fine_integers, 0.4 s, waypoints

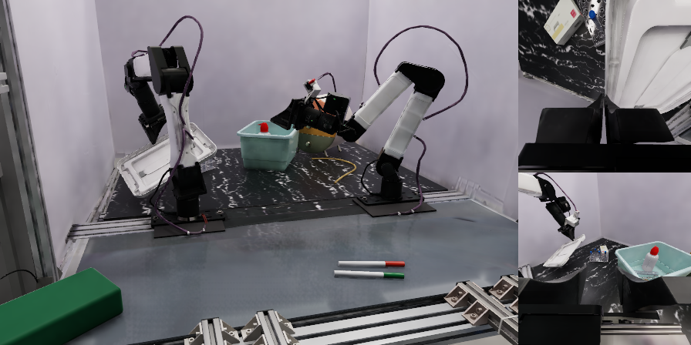R 225 -8 237, 70 67 23, 70 -72 -4, 59. L 343 402 156, 29 -34 -90, -93 -32 -18, 1. Camera -997 335 456, 93 -21 -31, -22 -98 0
22469,-847,23661,-15395,-5769,-19054,5948,34289,40236,15588,23750,-17740,6789,150

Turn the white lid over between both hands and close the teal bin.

22469,-847,23661,-15395,-5769,-19054,5979,34632,35231,24163,22447,-14893,12031,0
